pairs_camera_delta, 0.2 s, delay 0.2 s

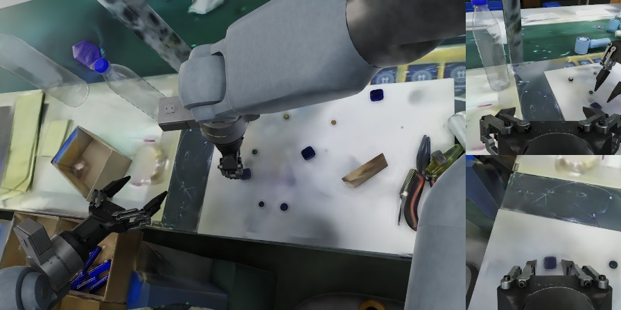R 7 25 790, 11 39 91, -1 -92 40, 38. L -166 56 796, 58 -55 60, 80 24 -55, 103. Camera 718, -45 -34 -82

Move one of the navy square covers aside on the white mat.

R: position x=+5 y=-2 z=+10 rotation rx=+0.8 ry=+0.4 rz=-0.1 grip=-1
